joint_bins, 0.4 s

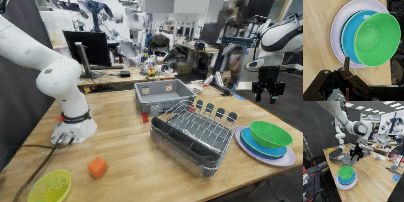R joints -24 29 13 -103 -6 107 -85, 520 -117 209, -40 7 -91, -88 22 41, 70. Camera 187 577 536, 80 -24 -55, -27 -96 2

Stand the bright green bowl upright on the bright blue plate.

128 129 129 129 127 127 129 205
